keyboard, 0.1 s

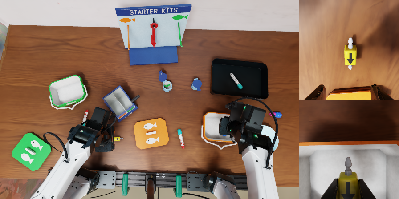R 318 777 99, 3 93 37, 99 1 -11, 15. L -164 792 30, 17 99 0, -4 0 100, 41. Camera 874, 0 97 25, 100 0 0

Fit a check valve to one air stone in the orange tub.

R> f7 x15
